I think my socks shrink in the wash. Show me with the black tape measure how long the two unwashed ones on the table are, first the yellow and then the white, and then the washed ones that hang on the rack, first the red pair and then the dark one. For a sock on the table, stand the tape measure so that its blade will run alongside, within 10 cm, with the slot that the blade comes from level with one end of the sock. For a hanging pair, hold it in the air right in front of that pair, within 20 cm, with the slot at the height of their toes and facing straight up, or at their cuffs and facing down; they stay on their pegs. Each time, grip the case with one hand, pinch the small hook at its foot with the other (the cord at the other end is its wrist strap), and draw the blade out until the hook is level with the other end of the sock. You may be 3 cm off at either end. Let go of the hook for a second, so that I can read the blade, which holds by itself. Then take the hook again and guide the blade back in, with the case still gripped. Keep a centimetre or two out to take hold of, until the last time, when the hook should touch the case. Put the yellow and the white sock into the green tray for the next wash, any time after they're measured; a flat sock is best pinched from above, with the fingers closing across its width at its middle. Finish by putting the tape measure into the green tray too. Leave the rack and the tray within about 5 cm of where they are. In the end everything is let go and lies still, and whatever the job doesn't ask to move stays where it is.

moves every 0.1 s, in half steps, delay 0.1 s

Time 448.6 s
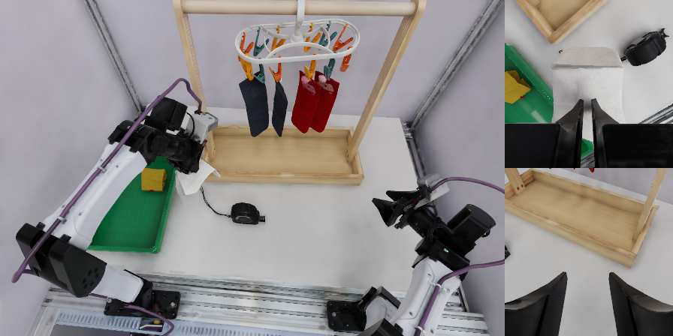C556 R581663339455514588589501546043 L456662362535584542579498438004

L409488489502480496497
L409492485502482496497
L409494483500482496497
L411496481500482496497
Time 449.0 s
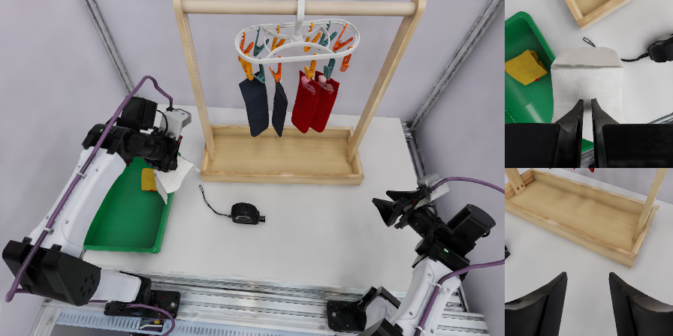C556 R581663339455514588589501546043 L441661364529583548586499450004

L411494481500482496497
L413494481500482496497
L415494480500484496497
L415494482500482496497
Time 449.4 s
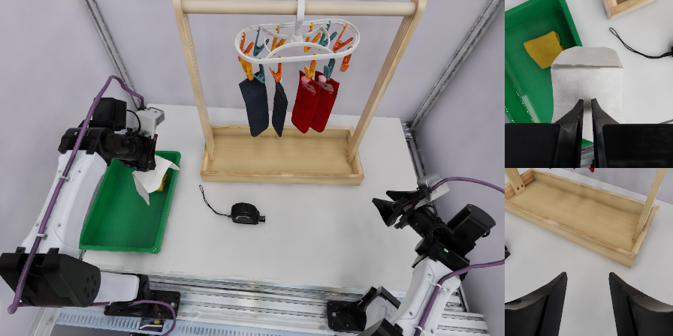C556 R581663339455514588589501546043 L425661364522582552592499461004

L417494482502482496497
L417492486502482496497
L445492487502488496497
L446494495504488498497
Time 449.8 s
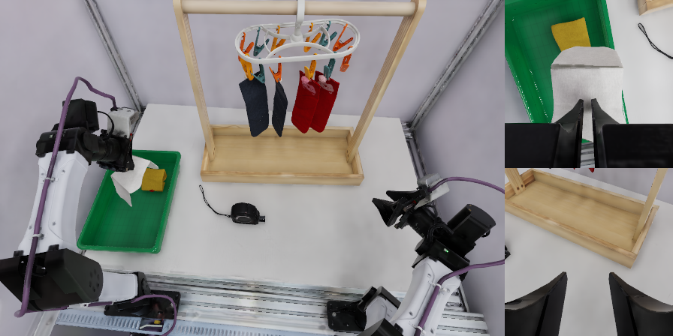C556 R581663339455514588589501546043 L410661363515582555596500474004

L442494503508486498497
L423496512510482497497
L439496513510486497497
L445512523510488499497
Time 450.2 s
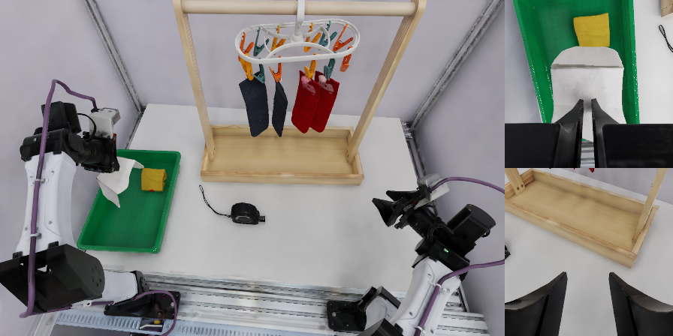C556 R581663339455514588589501546043 L400662362509582557599501483004

L449524529510488499497
L447532529510486499497
L453556528506486498497
L466568532506490498497
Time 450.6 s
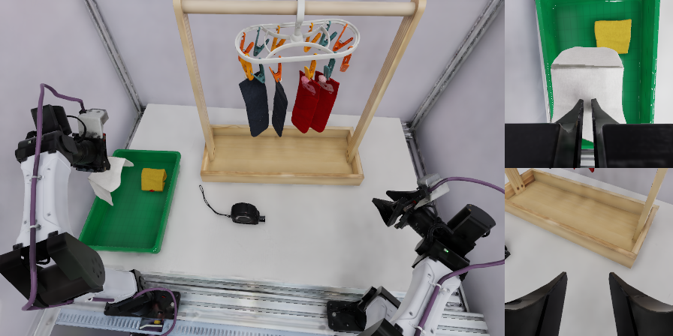C556 R581663339455514588589501546043 L392666365504580560599502490004

L474572533506490498497
L478576537504490498497
L480576541504490498497
L484576541504490498497
